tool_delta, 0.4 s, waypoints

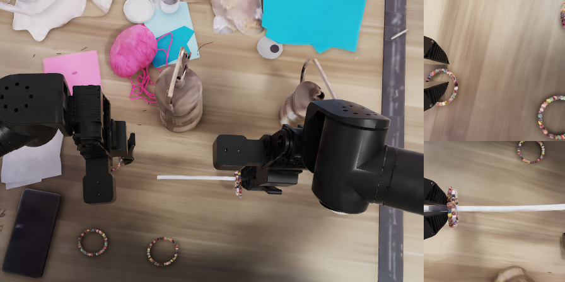R 70 895 205, -31 95 -2, -5 0 100, 7. L -190 951 260, 1 100 0, -100 1 -8, 24. Camera 974, 0 96 30, 100 0 0

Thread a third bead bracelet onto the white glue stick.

R500500500500500500493 L497500509498500500492
